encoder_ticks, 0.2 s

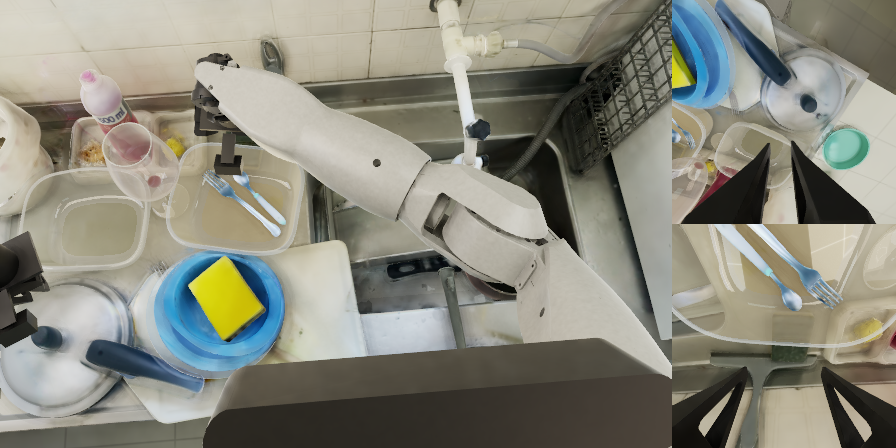R joints -52 -1 68 61 56 28 81, 636 170 107, 18 -2 -98, 13 99 0, 88. L joints 55 95 -80 -118 -20 -39 65, 345 460 204, -12 -6 -99, -42 91 0, 24. Camera 155 38 1012, 30 -2 -95, -7 -100 0
1454,2039,2823,2741,2686,2362,2968,88,2677,3126,1136,708,1825,1600,2793,24

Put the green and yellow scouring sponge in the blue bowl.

1448,2047,2821,2715,2684,2365,2961,88,2677,3126,1136,708,1825,1600,2793,24
